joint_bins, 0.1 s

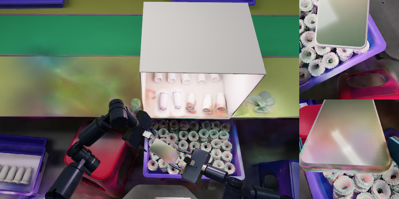R joints 118 -63 15 124 8 -44 -150, 325 -64 29, 43 78 -45, 88 -48 -1, 80. L joints -143 -99 137 -83 -64 103 48, 389 67 87, -23 -44 -87, -88 47 0, 92. Camera 74 48 1158, 46 2 -89, 2 -100 -1

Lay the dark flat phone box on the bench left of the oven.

127 128 127 127 127 130 128 108 128 128 128 128 128 128 128 254
